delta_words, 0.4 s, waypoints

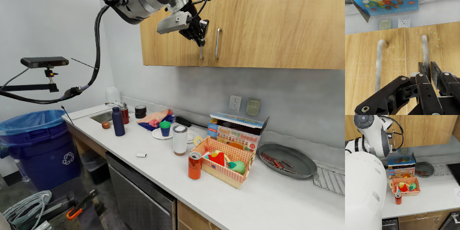R 121 -60 648, 55 65 53, -69 0 72, 14. Camera 531, -1 38 93, 100 2 0

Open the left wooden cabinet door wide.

R left 16 near 15 cw 2 close 13
